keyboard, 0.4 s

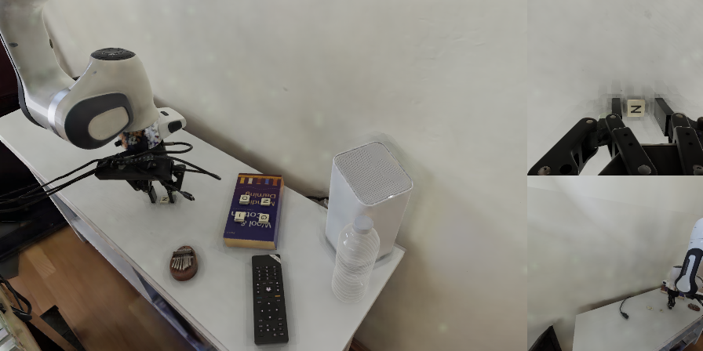R -263 578 534, -1 100 -2, -100 -1 3, 36. Camera 595, -3 70 72, 100 5 0

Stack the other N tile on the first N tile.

> w1
